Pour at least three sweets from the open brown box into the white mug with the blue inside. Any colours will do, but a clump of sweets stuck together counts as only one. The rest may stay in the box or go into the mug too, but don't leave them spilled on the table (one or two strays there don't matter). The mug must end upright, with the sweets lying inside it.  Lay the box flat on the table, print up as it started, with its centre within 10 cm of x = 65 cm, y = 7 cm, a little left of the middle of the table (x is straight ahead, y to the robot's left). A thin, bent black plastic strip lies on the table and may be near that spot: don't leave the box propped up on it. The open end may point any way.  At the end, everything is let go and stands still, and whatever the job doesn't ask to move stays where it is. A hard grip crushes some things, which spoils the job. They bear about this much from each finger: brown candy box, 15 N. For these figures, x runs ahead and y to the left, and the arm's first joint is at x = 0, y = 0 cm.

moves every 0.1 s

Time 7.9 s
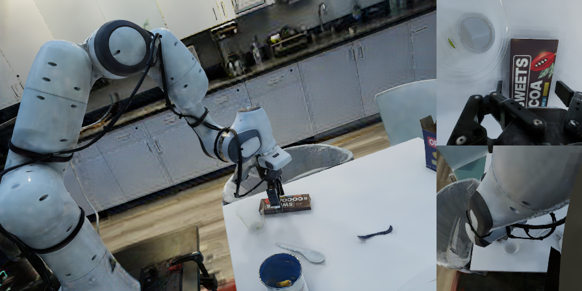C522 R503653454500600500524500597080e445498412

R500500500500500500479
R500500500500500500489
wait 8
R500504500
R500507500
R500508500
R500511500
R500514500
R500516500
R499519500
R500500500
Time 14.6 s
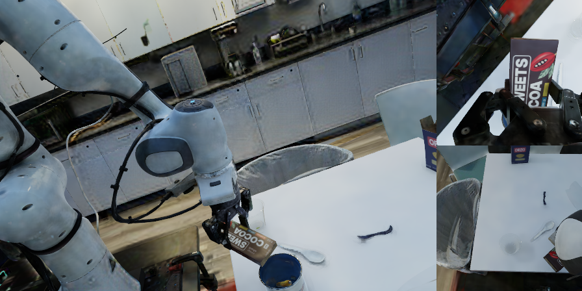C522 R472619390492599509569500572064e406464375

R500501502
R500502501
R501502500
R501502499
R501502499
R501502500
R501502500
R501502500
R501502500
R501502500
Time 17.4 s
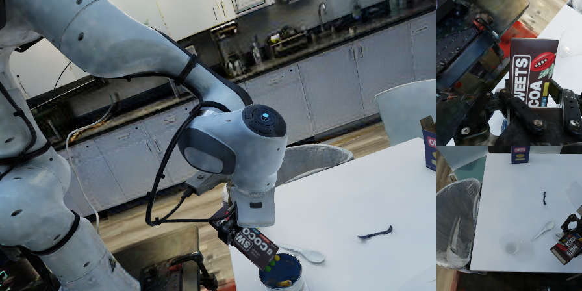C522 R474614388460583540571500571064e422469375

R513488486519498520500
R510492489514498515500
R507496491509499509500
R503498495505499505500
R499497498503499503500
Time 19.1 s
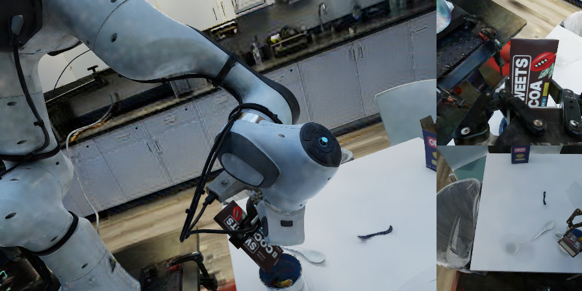C522 R478613386450572548569500572064e432474375

R487507509482500482500
R484505510480501480500
R483503510480502479500
R483501509481502478500
R485500508481502478500
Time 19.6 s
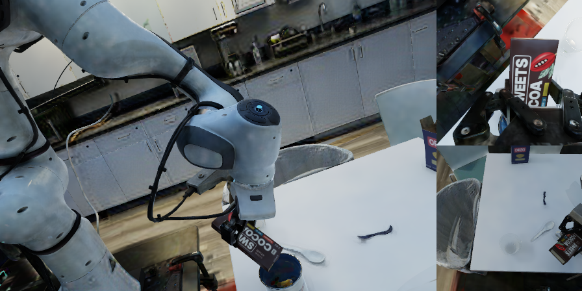C522 R475617389467590528568502574064e419468377

R501499512486501481500
R518498517490500485500
R533498520493499489500
R529500514495500493500
R535504514494499493500
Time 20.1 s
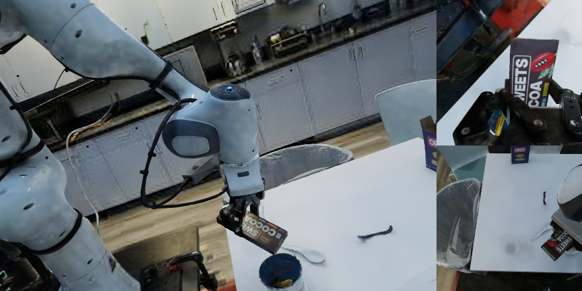C522 R480616394480596517566500575064e413466378

R540509514493497492500
R547511518492496491500
R550514521492495491500
R551516523492495491500
R552518523492495490500
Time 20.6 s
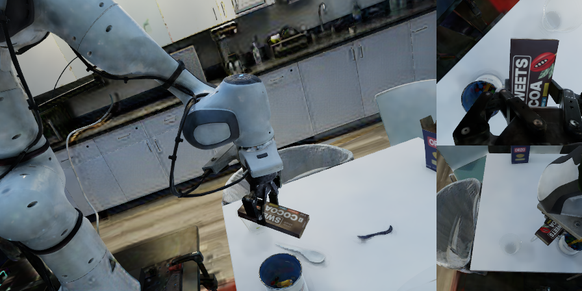C522 R495617400489599509560500580064e420469383

R538515517494497493500
R538516517495496493500
R540516517495495493500
R547517520495494492500
R537515517496496493500
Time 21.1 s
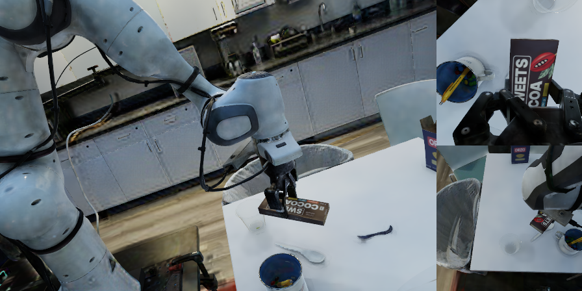C522 R508621406496600502553501584064e428474390

R537517519498495495500
R539519520499494496500
R545520522499493497500
R536517517500494497500
R537521517500493498500
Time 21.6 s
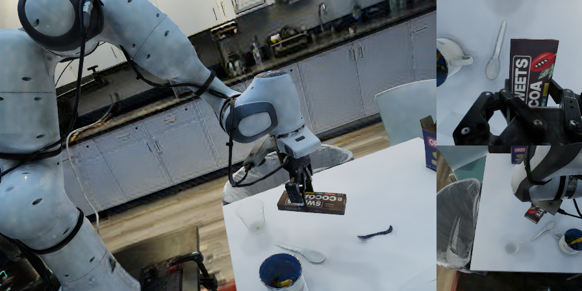C522 R520626412499600499548501588064e436481395

R537523517500491499500
R542525519501490500500
R545529520501489500500
R545532520501489501500
R545535520501489501500
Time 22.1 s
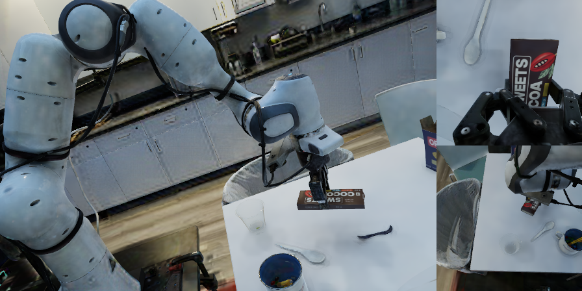C522 R533633418501600499537501593064e446491399

R541538519501490501500
R536539518501491501500
R530537515501492501500
R524533513501493501500
R519526510502495501500
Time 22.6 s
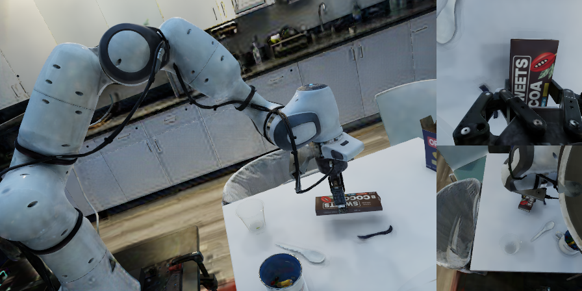C522 R544644422501600498527502596064e454503402

R514522508502496501500
R510519506502498502500
R508517505
R506515505
R505515504
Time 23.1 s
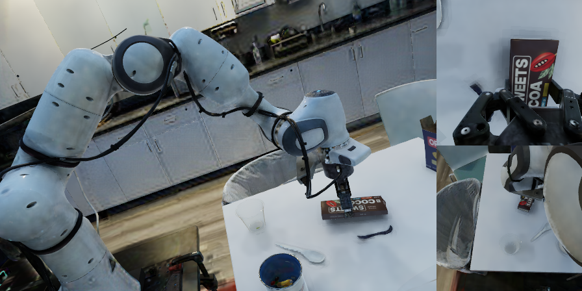C522 R546649423500600497525502597064e457509403

R504514504
R503515504
R503512504
R503509504
R503507504
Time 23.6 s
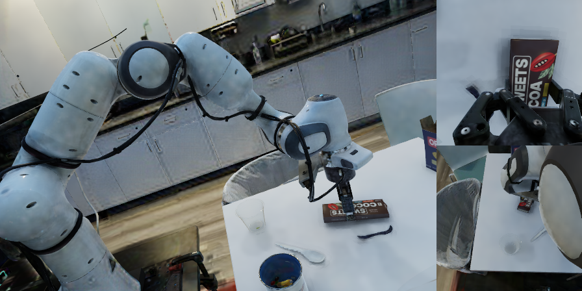C522 R547652424500600497524503597064e459512403

R502505503
R501504503
R501504503
R501504502
R501503501
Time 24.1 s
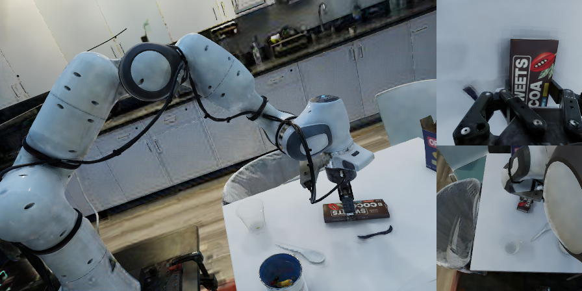C522 R548653424499600499525501597064e459513402

R500502501
hold
hold
hold
R499501500500500500524
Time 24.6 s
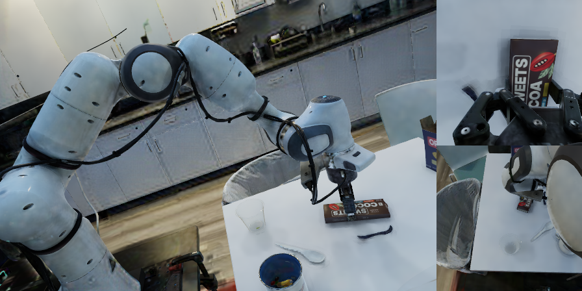C522 R548653424499600500524500597065e460513401

R499501500500500500524
R499501500500500500521
R500499500500500499512
R501498500
R501498500
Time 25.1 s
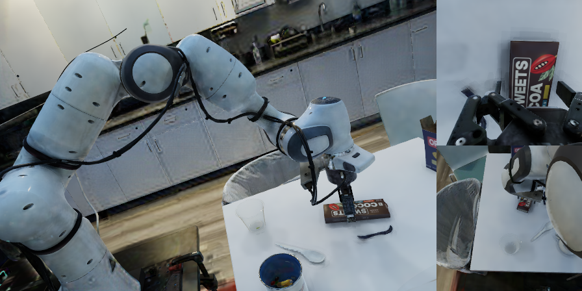C522 R547654424499600500524501597088e460514401

R501498500
R501498500
R501498500
R501498500
R500498499
hold
R498489499
R497480498
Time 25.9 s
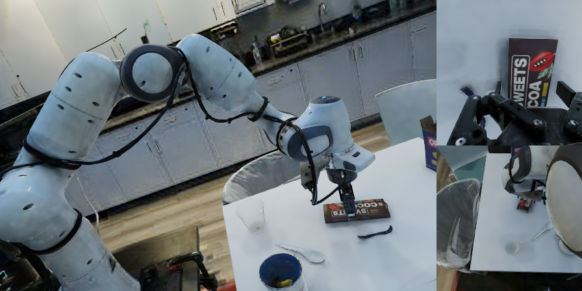C522 R548653425500600500524500597088e459512401

R494463494
R490449490
R482438483
R475432477499500503500
R468431472498500504500
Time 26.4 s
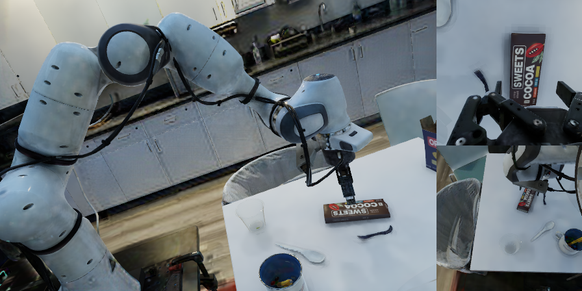C522 R549636422503600501525498597088e454501399

R464432469498500504500
R461435466498499503500
R459438465499499503500
R461446468499499503500
R463454471499500503500
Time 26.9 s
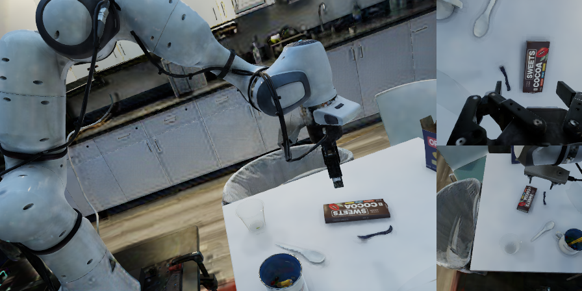C522 R541613412502600500525499597088e442484392

R471470480499500503500
R479484487499500503500
R485494492499499503500
R489499494499499503500
R492500495499499503500
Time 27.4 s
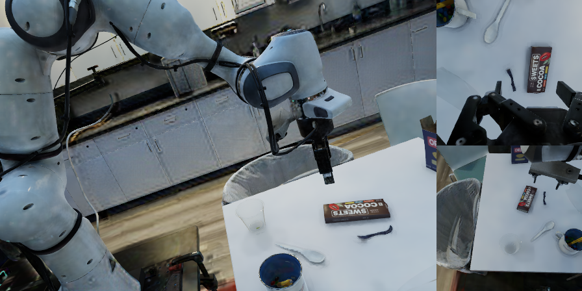C522 R536608409502600500525499597088e436479390

R493499496
R495497496
R497497497
R499497498
R500498499
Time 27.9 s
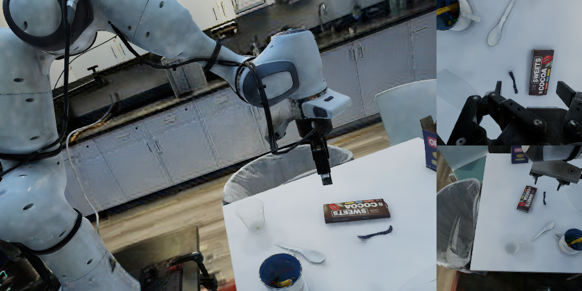C522 R534608408500600500524501597088e436478389

hold
hold
hold
hold
hold
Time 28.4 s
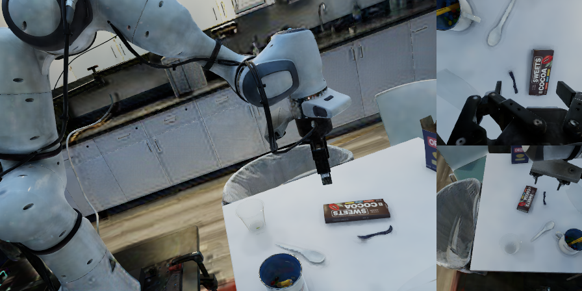C522 R534607408500600500524501597088e435478389

hold
hold
hold
hold
hold
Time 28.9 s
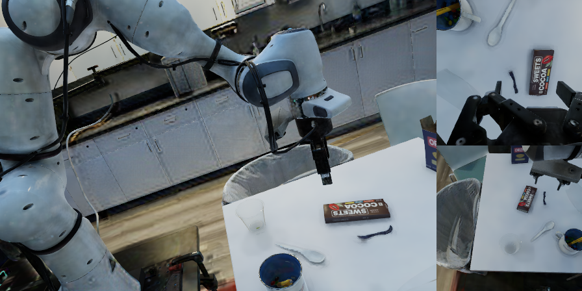C522 R534607408500600500524501597088e435478389

hold
hold
hold
hold
hold
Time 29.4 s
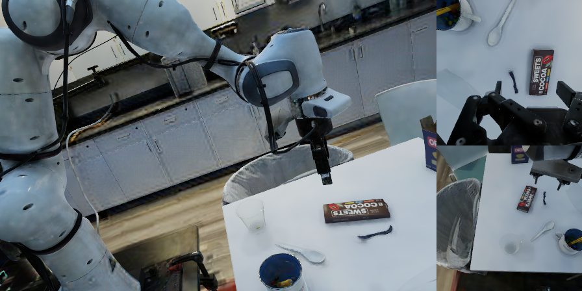C522 R534607408500600500524501597088e435478389

done
